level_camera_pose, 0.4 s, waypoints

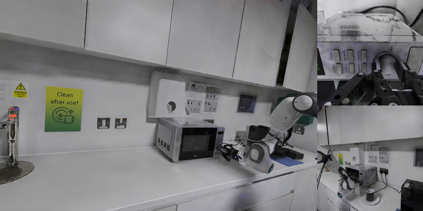R 524 396 1151, -57 3 82, 3 100 -1, 30. Camera 484, 1 10 99, 99 -12 0
R631599538443503582503600499030

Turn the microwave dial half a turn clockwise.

R630599539442505582503600496000
